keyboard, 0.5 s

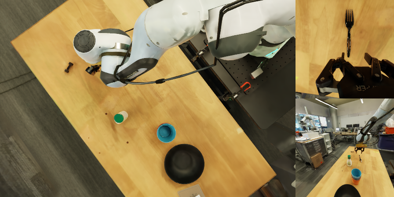R -179 1108 197, 0 100 -2, -62 -1 -78, 65. Camera 1166, 1 100 4, 100 -1 0

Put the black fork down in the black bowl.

> w1 x1
